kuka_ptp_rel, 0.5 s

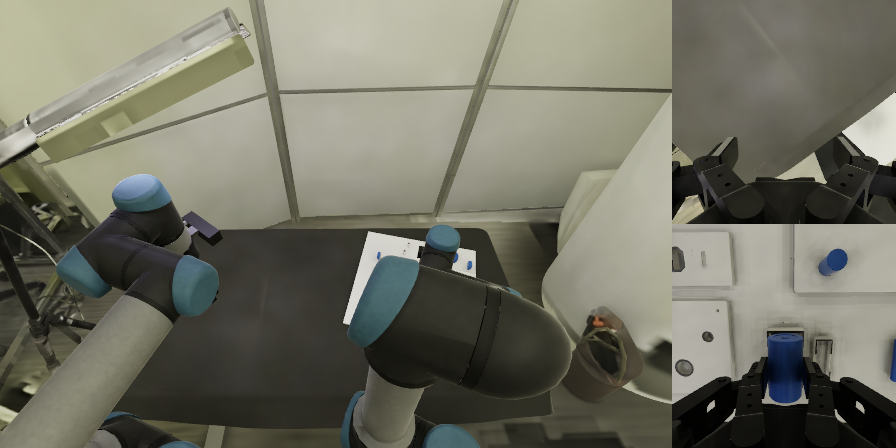R joints -207 -85 133 -138 -90 -9, 418 -315 62, 1 0 -100, -31 -95 0, 30. L joints -204 -117 115 -90 -90 17, 331 247 320, 2 -2 -100, -66 -75 0, 85. Camera -113 -48 970, 69 -2 -72, -5 -100 -2

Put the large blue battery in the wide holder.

R: PTP_REL {A1 -0.06, A2 0.30, A3 0.08, A4 -0.38, A5 0.00, A6 -0.06}
R: GRIP(0.0)
